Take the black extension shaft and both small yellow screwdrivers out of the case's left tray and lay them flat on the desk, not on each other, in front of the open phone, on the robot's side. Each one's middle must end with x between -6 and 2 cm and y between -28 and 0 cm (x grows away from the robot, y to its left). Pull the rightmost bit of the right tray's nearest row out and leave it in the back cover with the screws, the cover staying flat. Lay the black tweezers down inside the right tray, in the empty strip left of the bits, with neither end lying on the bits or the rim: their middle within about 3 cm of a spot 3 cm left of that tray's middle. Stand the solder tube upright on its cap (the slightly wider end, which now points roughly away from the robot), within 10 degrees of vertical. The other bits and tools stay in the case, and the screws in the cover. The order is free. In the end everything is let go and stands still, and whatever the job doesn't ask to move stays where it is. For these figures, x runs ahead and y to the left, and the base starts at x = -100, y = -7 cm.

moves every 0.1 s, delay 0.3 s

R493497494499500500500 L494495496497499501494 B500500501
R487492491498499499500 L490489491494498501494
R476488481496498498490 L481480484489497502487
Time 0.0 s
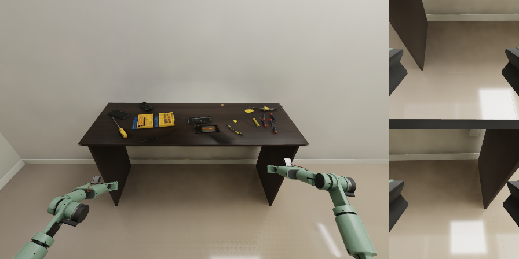C537 R605685410500566575600501499077e609643270 L388697394503566575600498499077e381645253 E500537

R468485473494498498490 L473475478485496504491e476494523
R460482468493497499485 L466468475482495505482e474491535
R456481463492497499493 L461465471479494505488
R455480463492497498490 L460463471479493505481
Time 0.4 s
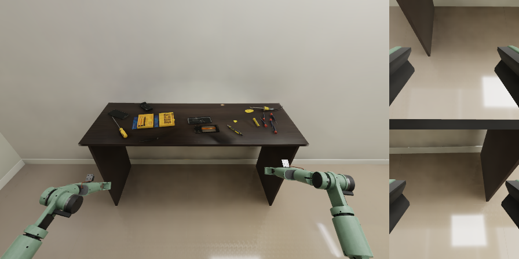C537 R595682401500571570600501499067e603643268 L379691387497578563600501504062e376643260 E500537

R455480463492497498493 L461462471479494505489
R455480463492497499488 L461462471479494505481
R454480463492497499492e482496510 L460462471479494506489
R455480463492497499488e486496515 L464466474481494505484
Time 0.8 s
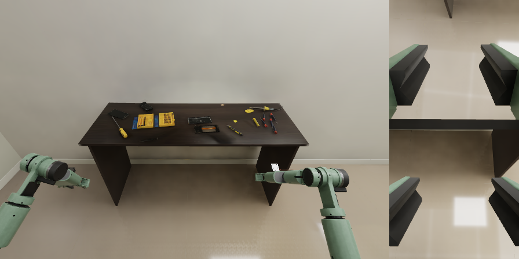C537 R579676386498580560600501502056e593643267 L364679375487592537599510510041e367638277 E500537

R456480463492497498493 L468470478484495504492
R456480464492498498489 L478479485489497503491
R454480464492497499493e480491520 L486486491493497502500
R459481468493497500490e489492523 L494493495497499501500
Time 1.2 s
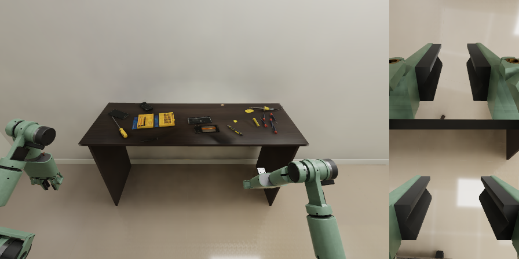C537 R559669368497588548600501505041e583642271 L348664362479598506597520514019e360627296 E500537

R466483473495497499494 L499497499
R475488481497498499494
R483491488498498499500e500495516
R493495495e508498516
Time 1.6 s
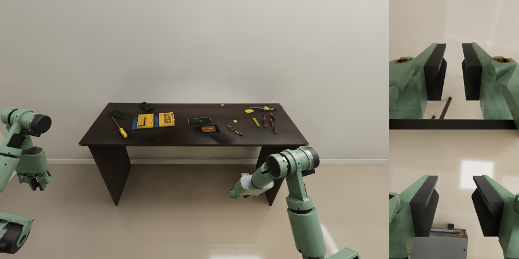C537 R540661352496593536600501508028e574638278 L342659359477597496596524515014e357623301 E500537

R500497502
R501499503
R501499503
R501499503
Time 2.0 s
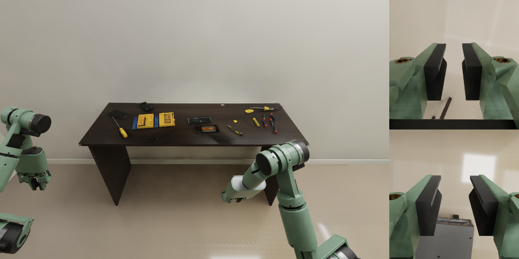C537 R533658346496595532600501509025e570636282 L342659359477597496596524515014e357623301 E500537

R501499503
R500499502
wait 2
B504498500
B509496500
B514494500
B517493500
B519492500
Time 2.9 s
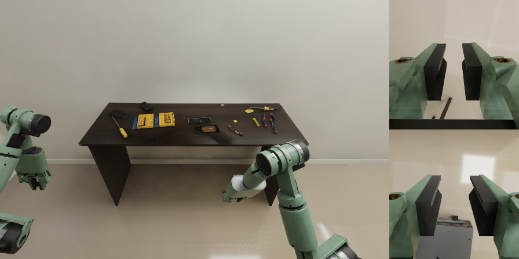C537 R534658347496594533600501509025e571636282 L342659359477597496596524515014e357623302 E500537

B519492500
B519492500
B519492500
B518492500
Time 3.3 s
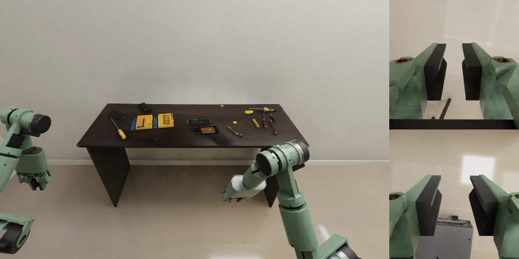C537 R537662352496594533600501509025e574640287 L346662365477597496596524514014e360626307 E500537

B518492500
B518492500
B519493500
B519493500
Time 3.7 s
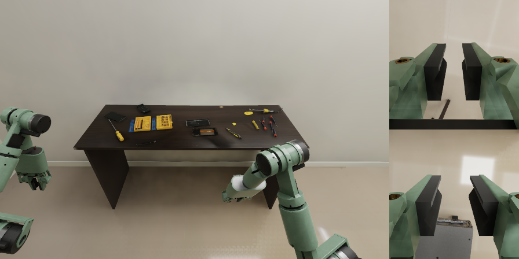C537 R539659350496594533600501509025e576637285 L348659364477597496596524514014e362623306 E500537

B519493500
B519492500
B519492500
B519492500
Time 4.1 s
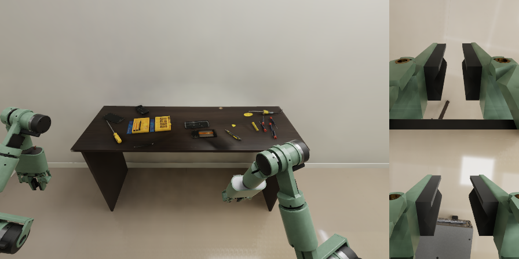C538 R537659350496594533600501510025e574637284 L346660361477597496596524515014e361624304 E500537

B519492500
B519492500
B518492500
B518492500
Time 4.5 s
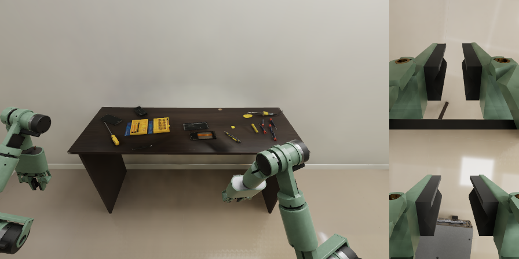C537 R536660349496594533600501509025e573638283 L344660362477597496596524514014e359624304 E500537

B518492500
B519492500
B519492500
B519492500
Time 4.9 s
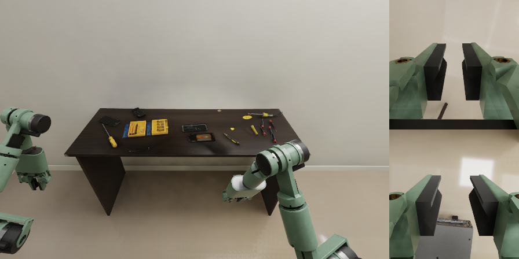C537 R536660352496594533600501508025e573638286 L345660366477597497596524514014e359624308 E500537

B519492500
B519492500
B519492500
B519492500
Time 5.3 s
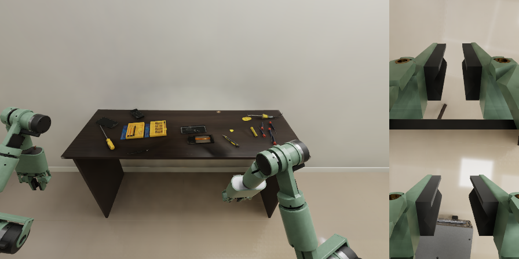C537 R539658351496594533599501510025e577636286 L348658361477597496596524515014e363622303 E500537

B519492500
B518492500
B518492500
B518492500
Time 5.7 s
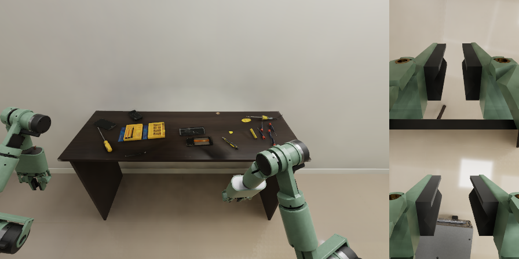C537 R538660350496594533600501509025e574638284 L346661363477597496596524514014e361625305 E500537

B519492500
B519492500
B519492500
B519492500
